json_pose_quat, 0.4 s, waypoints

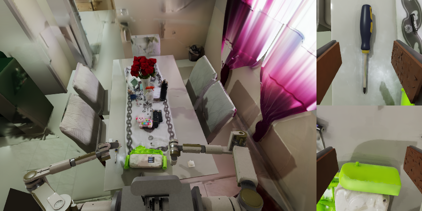R 381 -124 90, 0 -1 -100, -100 -5 0, 69. L 488 336 129, 41 4 -91, 10 -100 0, 53. Camera -73 -2 1302, 64 -2 -77, -4 -100 0
{"right": {"position": [0.381, -0.124, 0.090], "rotation": [0.003, 0.726, -0.688, 0.003], "gripper": 0.069}, "left": {"position": [0.488, 0.336, 0.129], "rotation": [0.010, -0.976, -0.047, -0.211], "gripper": 0.053}}

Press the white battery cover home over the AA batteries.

{"right": {"position": [0.377, -0.177, 0.083], "rotation": [0.001, 0.545, -0.839, 0.003], "gripper": 0.070}, "left": {"position": [0.487, 0.337, 0.127], "rotation": [0.012, -0.977, -0.046, -0.210], "gripper": 0.052}}
